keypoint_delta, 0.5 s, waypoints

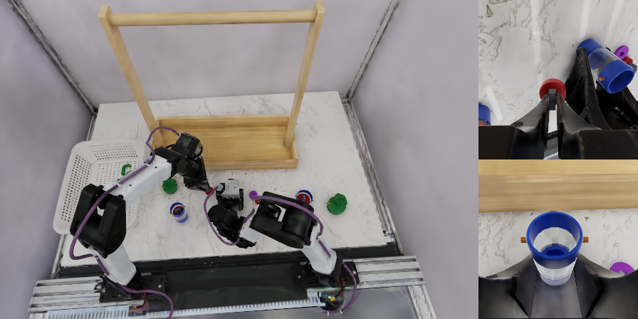R -41 936 416, 4 18 98, 100 -3 -4, 40. L -128 887 403, 34 92 20, 92 -37 11, 7. Camera 965, -1 87 50, 100 1 0

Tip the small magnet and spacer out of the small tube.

R501502500480503500520501498 L500500501493503497506497499
